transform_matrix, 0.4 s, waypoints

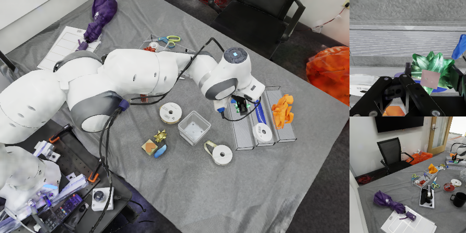R 726 -412 100, 20 -21 -96, 72 69 0, 54. Camera 166 -514 985, 35 29 -89, 64 -77 0
matrix: -0.661 0.724 0.197 0.726 0.693 0.689 -0.210 -0.412 -0.288 -0.002 -0.958 0.100; gripper: 0.054

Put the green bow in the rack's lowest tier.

matrix: -0.663 0.721 0.200 0.724 0.690 0.693 -0.210 -0.416 -0.290 -0.001 -0.957 0.060; gripper: 0.015
